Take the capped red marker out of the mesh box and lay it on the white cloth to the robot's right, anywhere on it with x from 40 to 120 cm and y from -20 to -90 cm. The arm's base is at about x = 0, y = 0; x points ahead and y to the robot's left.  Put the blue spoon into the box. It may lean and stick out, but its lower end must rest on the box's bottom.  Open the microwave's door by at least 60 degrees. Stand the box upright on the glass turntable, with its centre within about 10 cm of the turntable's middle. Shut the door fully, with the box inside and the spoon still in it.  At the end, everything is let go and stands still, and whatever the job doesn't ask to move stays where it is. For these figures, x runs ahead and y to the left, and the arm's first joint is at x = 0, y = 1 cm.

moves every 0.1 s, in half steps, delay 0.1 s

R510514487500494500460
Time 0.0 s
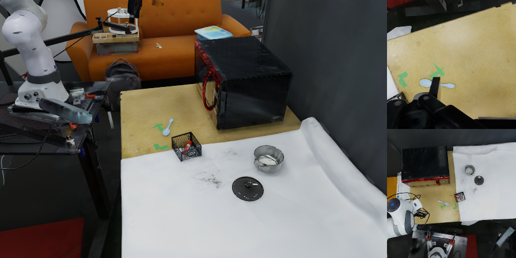C538 R437607577483598494509508599088e339512541

R520528472502486498460
R543556443504472499460
R563582415504462497460
R578606391505452495462
R588620378507446495472
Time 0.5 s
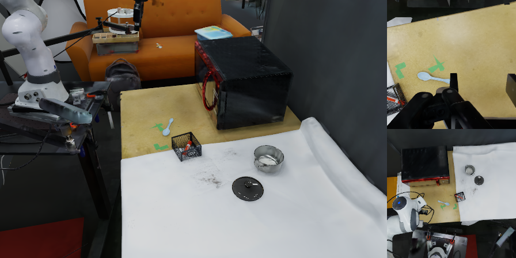C538 R444616568485599493493506600045e345512541

R590624376507442495482
R590624376507440495492
R592624379507440495500
R594622379507438495500
R594622379507438495500
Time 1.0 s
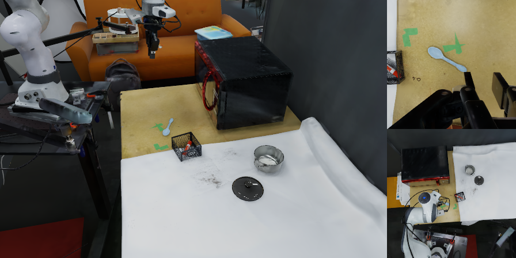C538 R458636547489599494462501592026e360514538

R600620380505438495500
R604618378505438493500
R608618379505438493500
R610620379507438493500
R612622377507438495500
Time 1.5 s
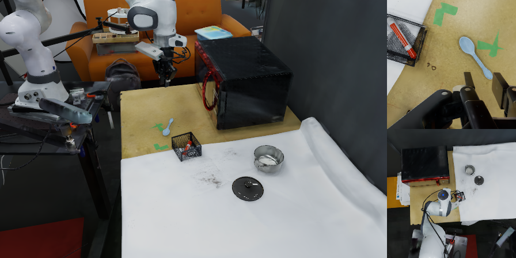C538 R472659525494600495430499572026e381522532

R612622379507440495500
R612622381507440493500
R604608396505446493500
R596596411505454493500
R581570436505464493500
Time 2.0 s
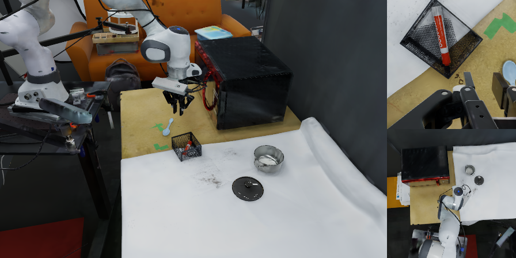C538 R487680503497600498410498543026e400538521

R568550454503472492500
R550526474503482494500
R536510486501488494500
R525500493501492496500
R519496496501494496500
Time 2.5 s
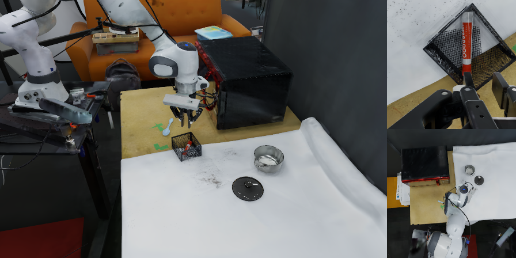C538 R495689496498600500405498532026e406548514

R515494496
R513496494
R509498493
R505500495
R502502498
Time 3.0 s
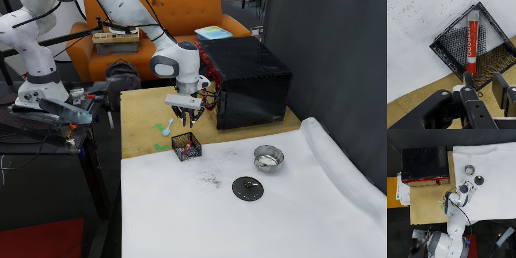C538 R496688496500600500404500530026e406549514

hold
hold
hold
hold
hold
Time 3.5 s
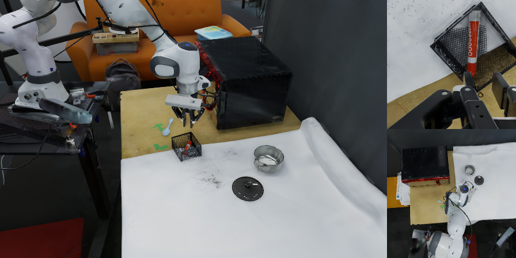C538 R497688496500600500404500529026e407549513

hold
R496518498
R493538495
R487566494
R483588492
R483592490
R489596491498502500500
R497588490
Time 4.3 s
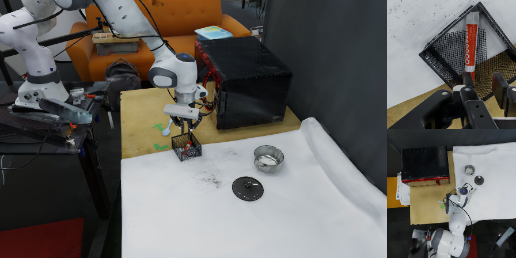C538 R494701496500600501404499529026e410555511

R503576490
R505564491
R507554491
R507544491
R507530491
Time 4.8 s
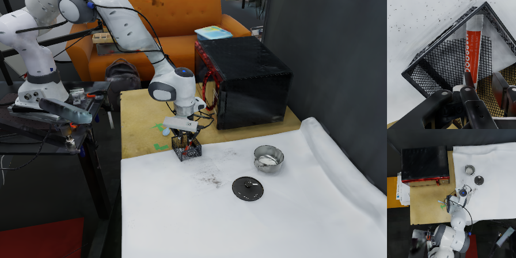C538 R493714496500600502404499529026e413564510

R505524491
R505520493
R503520492
R501522492
R501524492
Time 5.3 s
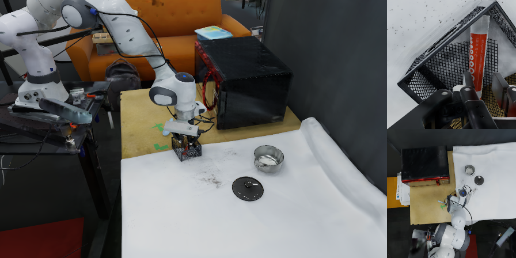C538 R494719496500600502404500529026e415569509

R501524492
R503518492
R503510492
R503504492
R501502492
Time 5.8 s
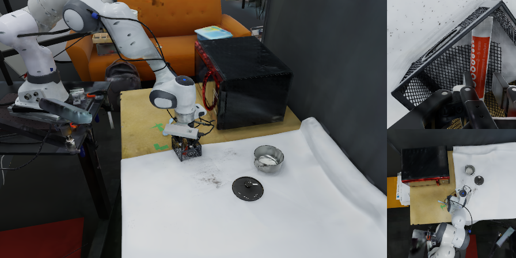C538 R494721496500600502404500529026e415571509

R501500494
R499502494
R499502496
hold
hold
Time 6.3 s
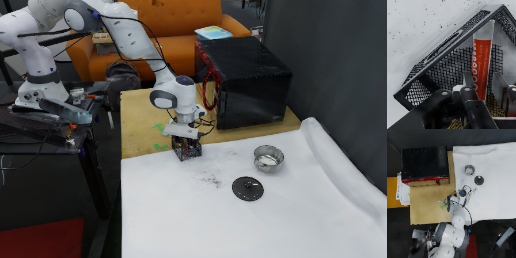C538 R494722495500600500404500529026e416571510

hold
hold
hold
hold
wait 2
R500500500500500500473
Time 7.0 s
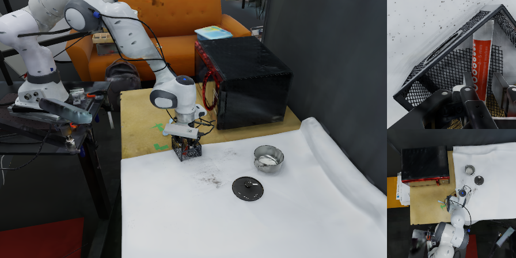C538 R494722495500600500405500530026e416571510

R500500500500500500473
R500500500500500500476
R500500500500500500484
R500498500500500500484
R500500500500500500484
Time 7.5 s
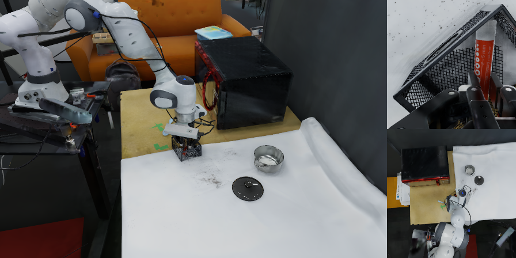C538 R494722495500600500405500530016e416571510

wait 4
R496488501
R492476503
R485450504
R479424505
R477394507
R471374508
R461364491
R447362475503500506490
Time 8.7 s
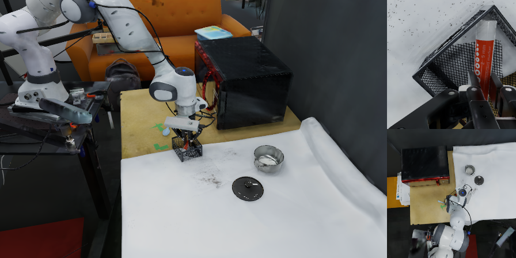C538 R496711494503600498405503530016e413563511

R434398451505500509490
R423438436505498509490
R420472429505496509490
R424498430505496507490
R430506433505496507490
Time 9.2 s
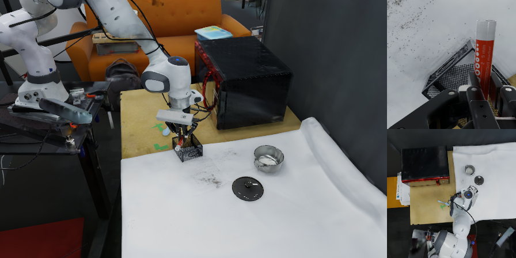C538 R489698481502600497405503532016e406553507

R440506436505494505490
R447516437506494503490
R451528437506494503490
R457538440504494501490
R466558449504494501490
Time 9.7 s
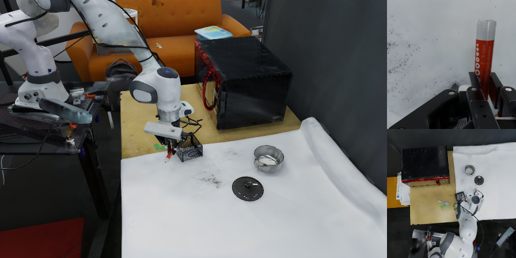C538 R478702465499600499405500533016e403554498

R479568459504494499490
R488570466502494498490
R499556476502494498490
R504548484502494498490
R507540489502494498490
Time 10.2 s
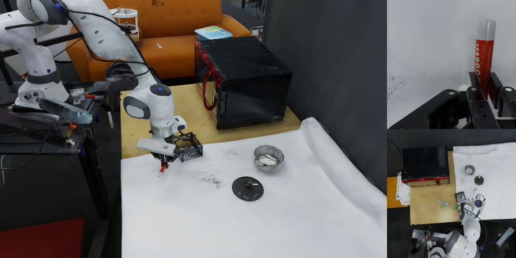C538 R473712459499600499405499532016e403561493

R507536491500494498490
R505532491
R503526490
R505522493
R505520493
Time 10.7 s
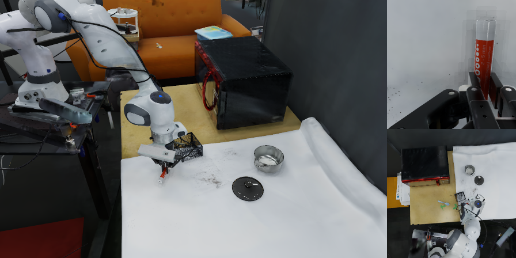C538 R474718458499600499405500532016e405566492

R505518495
R505520495
R505520495
R505514495
R503508494
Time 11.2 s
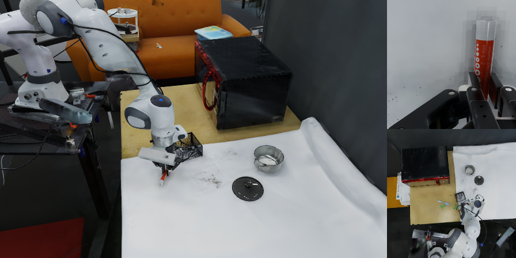C538 R474722458500600500405500532016e405569491

R503504494
R503500494
R503500494
R502500496
hold
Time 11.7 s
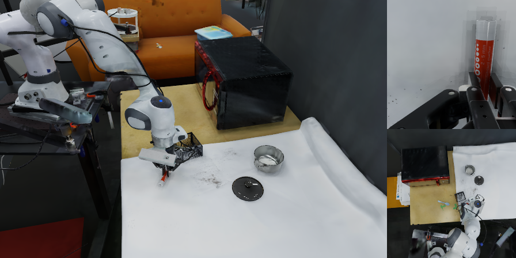C538 R474722458500600499405500531016e406569491

hold
hold
hold
hold
hold
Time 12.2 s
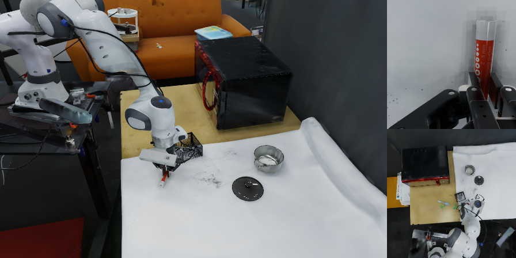C538 R474722458500600499404500530016e406570491

R500500500502502500520
R500500500502502500520
R500500500502502500520
R498500502502502500511
hold
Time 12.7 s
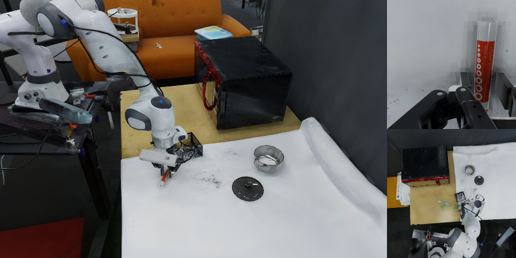C538 R474722457500600499405500530035e406570491

hold
hold
hold
hold
hold
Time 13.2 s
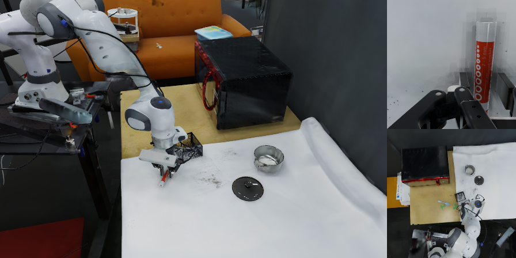C538 R474722457500600500405500530035e405569491

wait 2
R498480504
R495462505
R489422509
R482384514
R472354547499498504500
R464338578499496504500
R458366624499496504500
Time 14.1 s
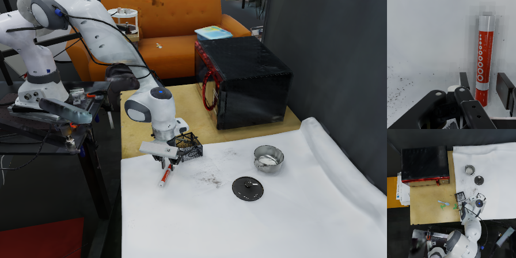C538 R477710459502600500404502530035e403561493

R456398658499496504500
R455440678499496506500
R461466685497496506500
R469480680
R476484672494498499500
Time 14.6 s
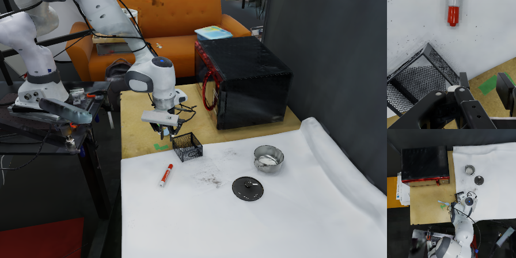C538 R474697488499600503403498524035e400545505

R481484665492498497500
R484484661493496495500
R487482654493496495500
R487482648495496495500
R488482626495498495500
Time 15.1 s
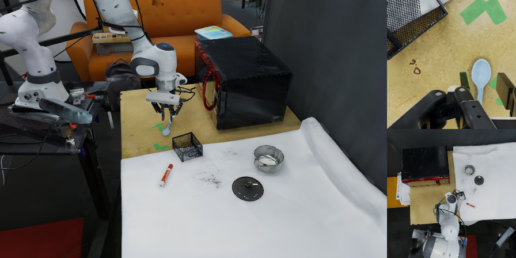C538 R473697522497600502402497520035e403542519

R491482606495500493500
R493484572495500493500
R492484547495502493500
R493486521495502493500
R494486503495502493500
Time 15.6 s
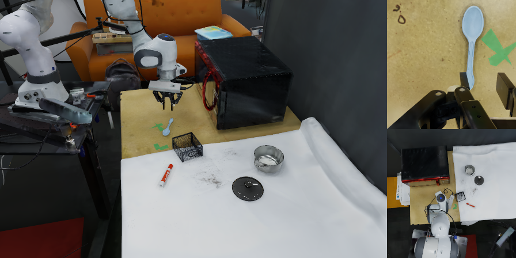C538 R472697541497600502402497517035e404541528

R495486495495502493500
R495486493495504493500
R495486493495504493500
R495486493495504493500
R493486493495502495500
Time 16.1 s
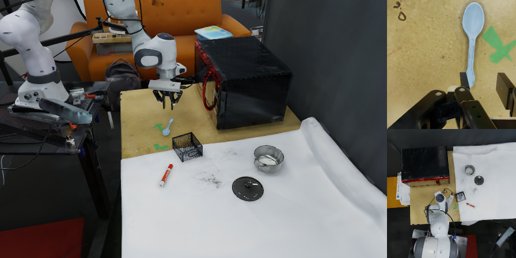C538 R472696542499600501402498518035e403540529

R493488495
R496492498
hold
hold
R502504500
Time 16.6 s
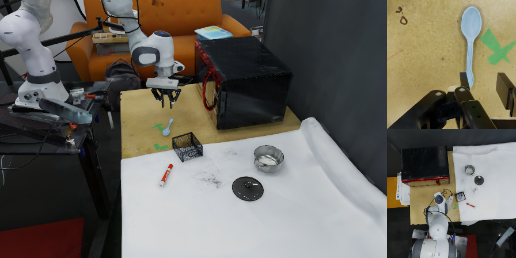C538 R471694541500600499402500518035e402539530

R502504500
R502504500
R502504500
R502504500
R502504500
R502504500
R502504500
R502526500
R502548500
R502576500
R504596501
R510602501
R514580502
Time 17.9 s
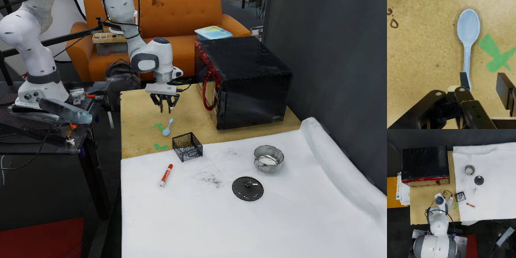C538 R469703541500600499402500518035e406543530

R518570502
R520558501
R520552501
R518546500
R516540502
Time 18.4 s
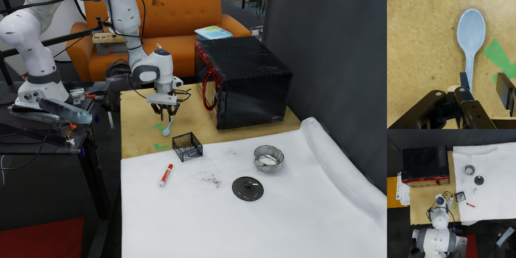C538 R469715540499600500402499518035e412553530

R516536502
R516532502
R514530502
R514528500
R514528500
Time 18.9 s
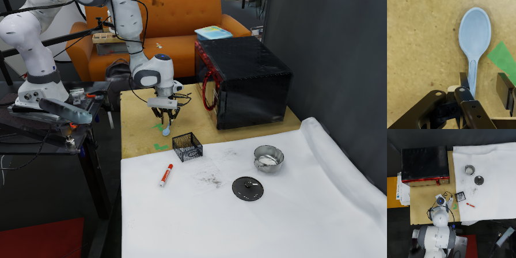C538 R469720541499600500402499518035e414557531

R514524500
R514518502
R512514502
R512510502
R512508502
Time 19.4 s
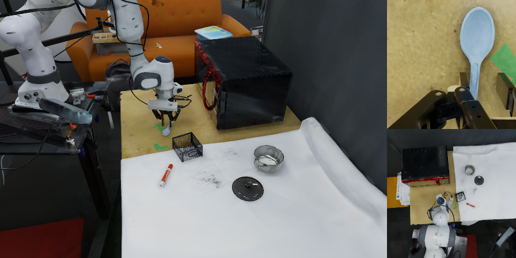C538 R470722541499600500402499518035e415559531

R512508502
R510506501
R506506501
R502504500
hold
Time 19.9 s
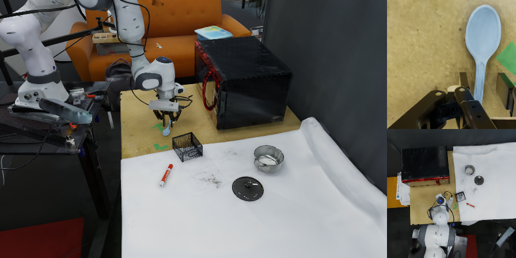C538 R471723541500600499402500518035e416560531

hold
hold
hold
R500498500502502500464
R500498500502502500464
R500498500502502500467
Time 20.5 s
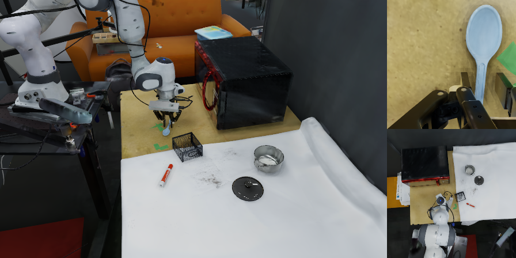C538 R471723541500600499402500518027e416560531

R498498500502502500478
R498498500502500500487
R498498500502500500488
R498498500502500500488
hold
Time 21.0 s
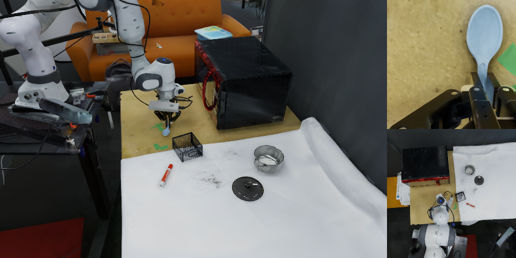C538 R471723540500600499402500519012e416560531

R498498504
R498498504
R498498504
R498478502
R498458500
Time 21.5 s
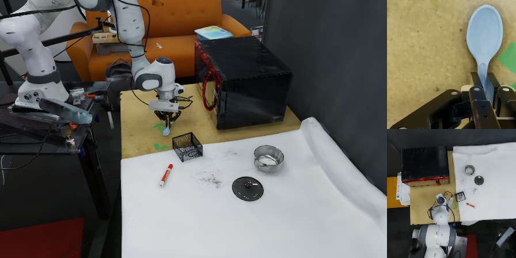C538 R471723541500600500402500519012e416560530

R499414496
R495376491500500500490
R500342472504514497490
R504324454509526493490
R515356427516544488490
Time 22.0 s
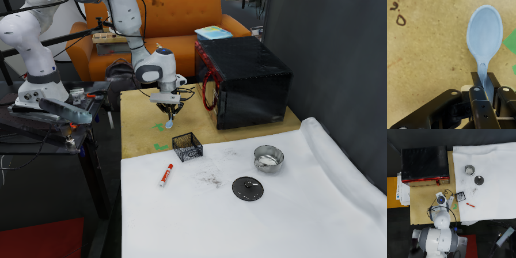C538 R477709541505600503403504523012e411551526

R521396412522556485490
R526442407527562481490
R538472410531566476490
R545490415532566472490
R554500420534568472490
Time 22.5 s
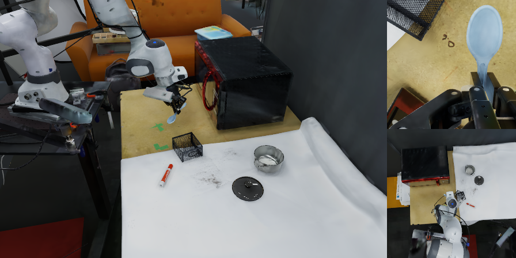C538 R486690521525596514422512561012e399543509

R562506425534568470490
R568508426536570470490
R574510427536570470490
R576512427536568472490
R571514434531560476490
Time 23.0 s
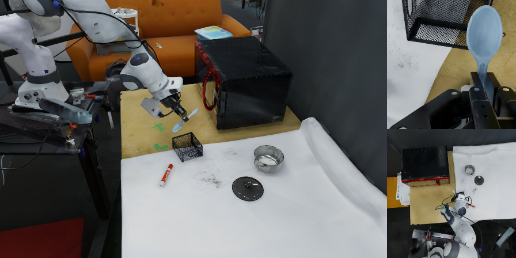C538 R495689506548586516452511587012e396551492

R565516446529554479490
R553516462522542485490
R541516477518532488490
R529514492513520494490
R518514500508512497490
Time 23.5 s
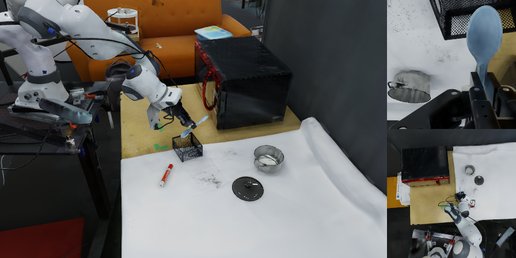C538 R504689496562578511479503598012e394562482

R512512503506508499490
R507512505504506501490
R505512505504504501490
R503512504
R503512504
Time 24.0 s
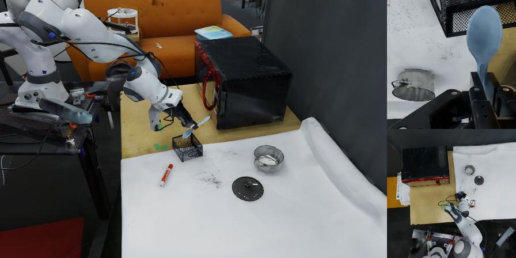C538 R505689495564576511482501598012e395564481

R504510502
R502506502
hold
hold
hold
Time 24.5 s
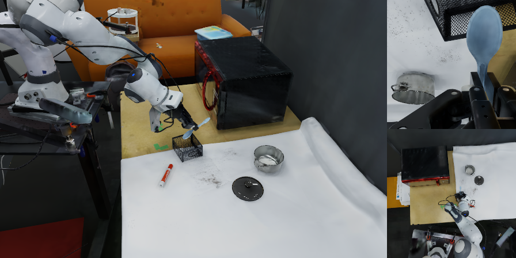C538 R506691496563576511483499599012e395566481

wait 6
R496518498
R494540497
R490566497
R490580497
R494578499
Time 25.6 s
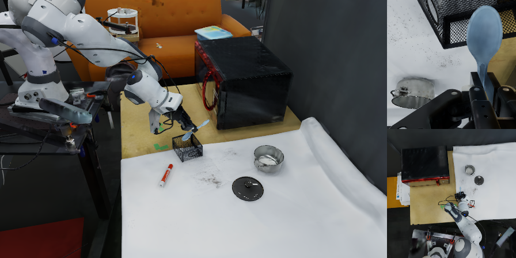C538 R504695496563577511484499599012e396568480

R496570499
R498558498
R499546496498496498490
R499536496496494498490
R499528496496494498490
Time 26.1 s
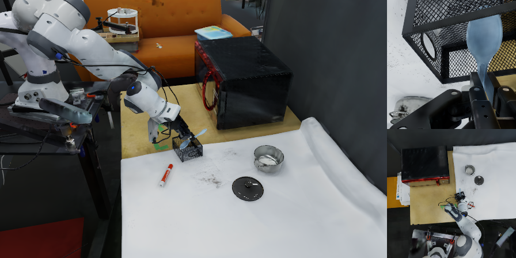C538 R502706496562578511485498599012e398577479

R498526498496494498490
R496524498497494496490
R494524499497494496490
R494526499499496496490
R494520499
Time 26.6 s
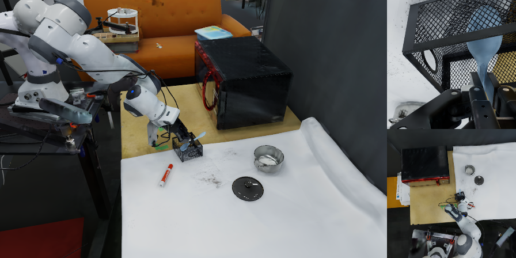C538 R501710495562577511485499599012e398580478

R498514498
R500508498498494498490
R498506498498494498490
R498508498498494498490
R498508500498494498490
